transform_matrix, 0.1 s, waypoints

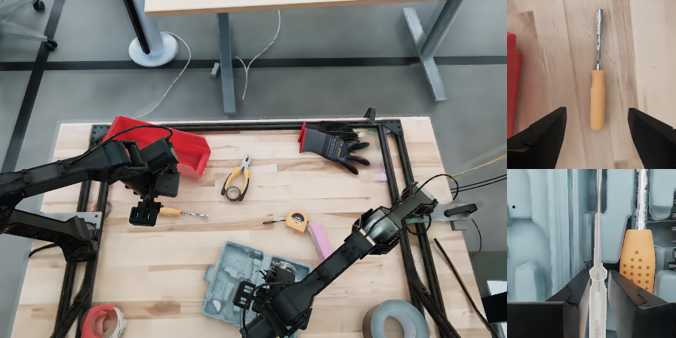R -201 -7 29, 25 16 -95, -41 -88 -26, 11. L 80 228 137, 3 -20 -98, -97 24 -8, 47. Camera -323 53 1052, 44 -7 -89, -14 -99 1
right matrix: 0.877 -0.408 0.255 -0.201 -0.455 -0.876 0.160 -0.007 0.158 -0.256 -0.954 0.029; gripper: 0.011
left matrix: -0.247 -0.969 0.028 0.080 -0.951 0.236 -0.199 0.228 0.187 -0.076 -0.979 0.137; gripper: 0.047

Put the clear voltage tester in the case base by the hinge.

right matrix: 0.876 -0.409 0.255 -0.201 -0.457 -0.873 0.170 -0.007 0.153 -0.266 -0.952 0.029; gripper: 0.023
left matrix: -0.244 -0.969 0.028 0.080 -0.951 0.234 -0.200 0.228 0.187 -0.076 -0.979 0.137
